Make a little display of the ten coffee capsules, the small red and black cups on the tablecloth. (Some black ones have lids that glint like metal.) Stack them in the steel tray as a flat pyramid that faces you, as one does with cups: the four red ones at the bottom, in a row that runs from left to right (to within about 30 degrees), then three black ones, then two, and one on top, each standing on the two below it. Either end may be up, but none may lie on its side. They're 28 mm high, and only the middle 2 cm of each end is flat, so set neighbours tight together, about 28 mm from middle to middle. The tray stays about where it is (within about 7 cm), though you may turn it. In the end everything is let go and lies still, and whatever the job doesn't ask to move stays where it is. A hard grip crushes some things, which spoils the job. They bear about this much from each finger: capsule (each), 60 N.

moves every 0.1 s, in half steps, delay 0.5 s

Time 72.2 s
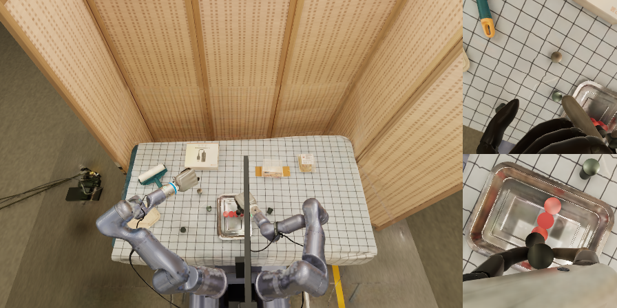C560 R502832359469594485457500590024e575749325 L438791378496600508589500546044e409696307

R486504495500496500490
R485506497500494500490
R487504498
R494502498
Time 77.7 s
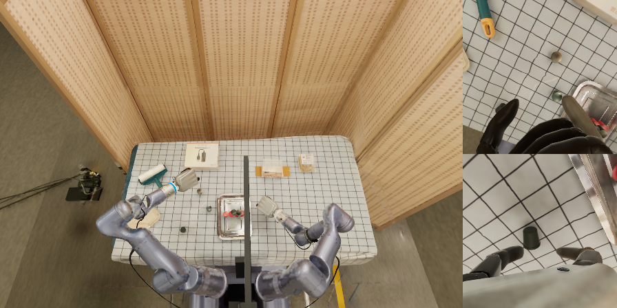C560 R539840361512598518416500554041e594742317 L438791378496600508589500546044e409696307

R510506503
R506502502
hold
hold
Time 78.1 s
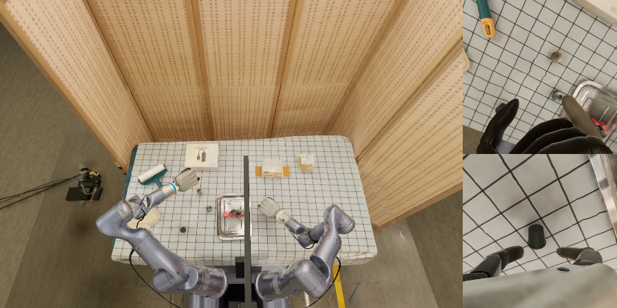C560 R542842361513597521414500552041e595744316 L438791378496600508589500546044e409696307

hold
hold
hold
R498516499
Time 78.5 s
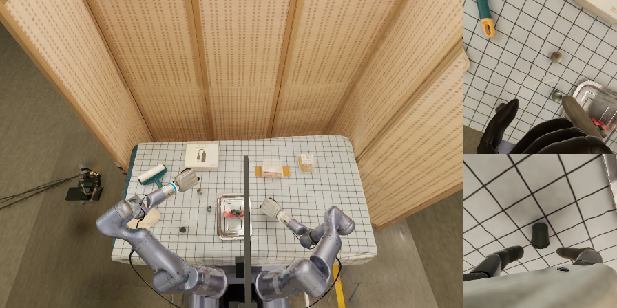C560 R543843361514596524414500550041e596746315 L438791378496600508589500546044e409696307

R500534497
R499540494
R500534497
R498524499500500500494
R500518500500500500494
R500510500500500500486
R500506500500500500489
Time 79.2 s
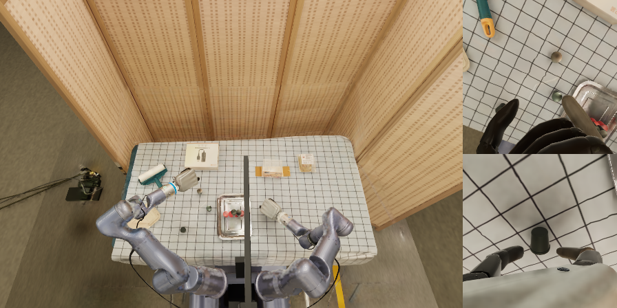C560 R543847361513596524414499551042e595749315 L438791378496600508589500546044e409696307

R498502499500500500479
R498500499500500500484
R500500500500498500493
R500500500500500500493
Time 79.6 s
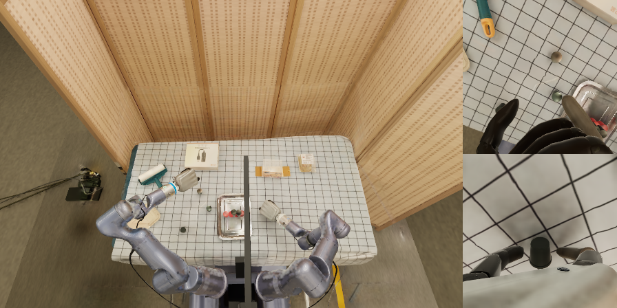C560 R543851361513596524414499551039e594753314 L438791378496600508589500546044e409696307

R500500500501500498493
R500494500
R497488500
R496464502496500502490
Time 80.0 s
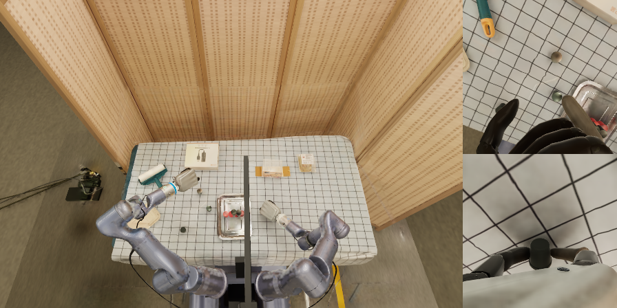C560 R543852361513596524414499550023e593754314 L438791378496600508589500546044e409696307

R492446501495502504490
R483436503486508510490
R477438498475510514490
R472442502473512518490
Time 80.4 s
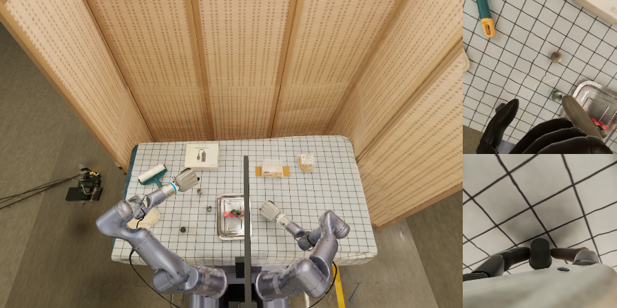C560 R543851361514596524414500550023e594752314 L438791378496600508589500546044e409696307

R470452501473512518490
R467464498472512519490
R467468498473512520490
R467474498473512520490
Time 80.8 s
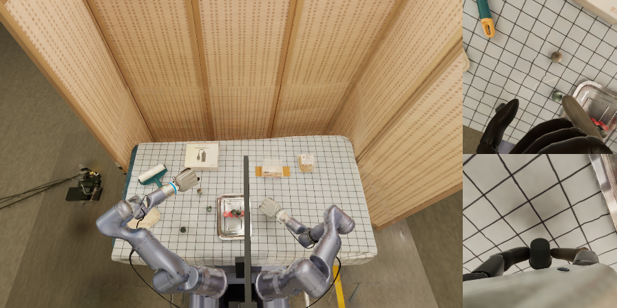C560 R541841360509598515416499554023e595742316 L438791378496600508589500546044e409696307

R467478498475512521490
R466482500478512521490
R468486500478512521490
R467490498477512523490
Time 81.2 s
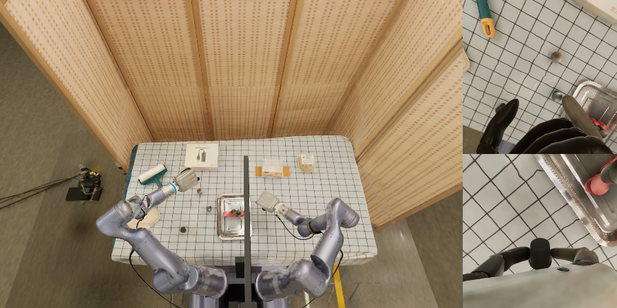C560 R535832360495600494422499562023e594731318 L438791378496600508589500546044e409696307

R468492500477512523490
R468496497478512524490
R468498497478512524490
R466500496480512525490
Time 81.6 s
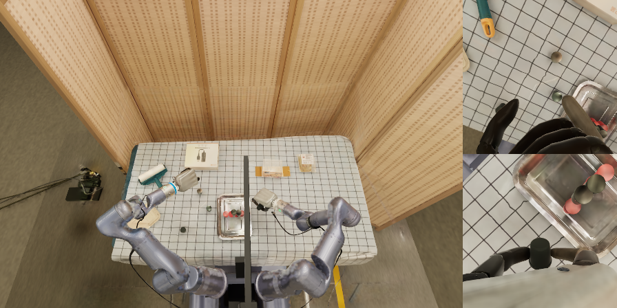C560 R527828359476594477429499570023e595728318 L438791378496600508589500546044e409696307

R467500498481512526490
R465502497480512528490
R465502497481512526490
R465502497483512527490
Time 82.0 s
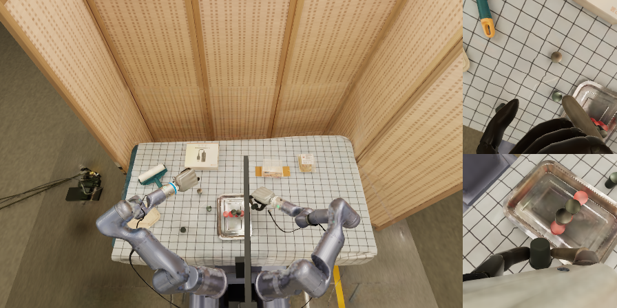C560 R520826359457583464436500577023e595731317 L438791378496600508589500546044e409696307

R465504497484514530490
R466508496484512530490
R467508494485512528490
R482508497492506514490
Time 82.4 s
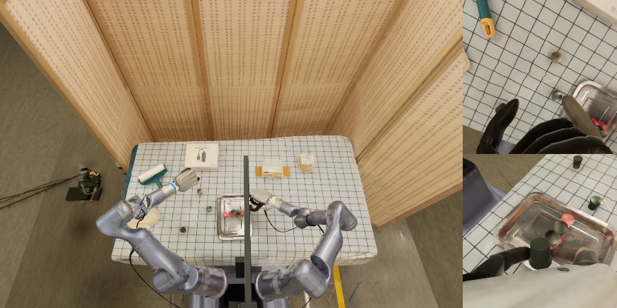C560 R513826358438566458444501583023e595738317 L438791378496600508589500546044e409696307

R482506497492506514490
R480504501492508519490
R479508495492508519490
R490506497495506511490
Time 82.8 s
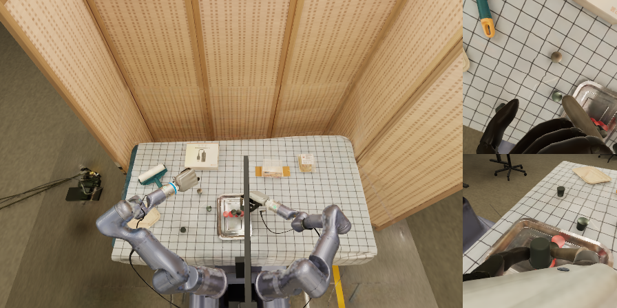C560 R506826358421545457452501588023e593747316 L438791378496600508589500546044e409696307

R490506497496504509490
R488506499496506512490
R488508496495506514490
R488508496494506513490
